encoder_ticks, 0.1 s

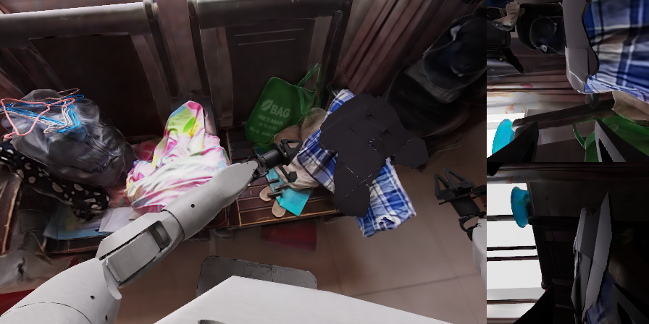R joints -4 -38 7 40 -99 -42 52, 550 -564 273, 91 42 -3, -2 -1 -100, 49. L joints 16 19 -50 -64 -71 -15 -26, 582 -66 277, 61 -79 -5, -3 4 -100, 48. Torso joints -381. Base. Head 8 66. Camera 151 70 1045, 40 6 -91, 15 -99 0
2001,1613,2126,2503,922,1575,2644,49,2232,2262,1475,1324,1245,1881,1754,48,-381,0,0,2048,2143,2798

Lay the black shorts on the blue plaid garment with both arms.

2047,1591,2114,2554,894,1575,2624,50,2230,2265,1476,1317,1246,1882,1758,49,-381,0,0,2048,2142,2798
